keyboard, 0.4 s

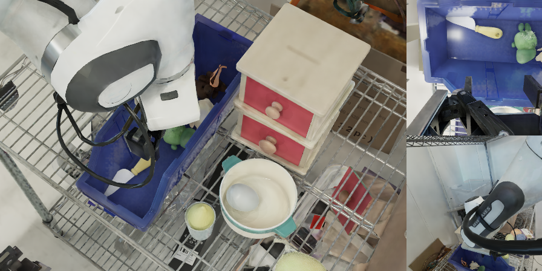R -59 771 407, -2 100 -2, 50 3 87, 66. Camera 917, 0 88 47, 100 0 0

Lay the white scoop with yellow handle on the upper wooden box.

> a10 f13 w4 e2 z2
